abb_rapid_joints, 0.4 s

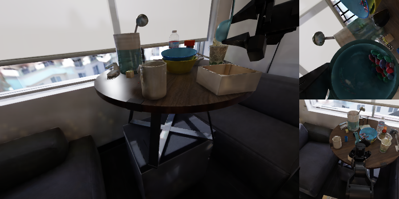R joints 7 81 28 40 -1 124, 406 55 175, 97 14 -20, -25 53 -81, 55. Camera 201 488 175, 74 -48 -47, -57 -82 -6
MoveAbsJ [7.2,80.6,28.4,40.5,-1.1,123.7], vmax, fine, tool0;
g_MoveTo 55.4;

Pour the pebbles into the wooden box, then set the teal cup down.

MoveAbsJ [7.0,87.7,23.6,61.6,-1.4,139.8], vmax, fine, tool0;
g_MoveTo 42.8;
